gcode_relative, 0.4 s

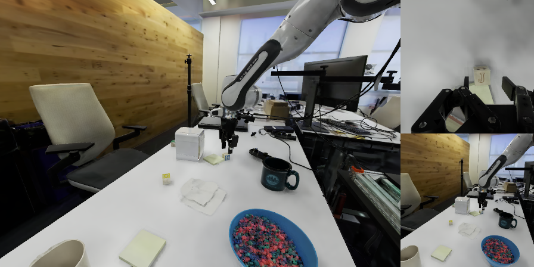R 591 -234 54, 0 0 -100, -67 74 0, 59. Camera 466 513 401, 32 -89 -33, -94 -34 1

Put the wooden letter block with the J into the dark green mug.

G91 G1 X0.5 Y0.6 Z-11.8 A0.0 B0.1 C1.8 S59.6
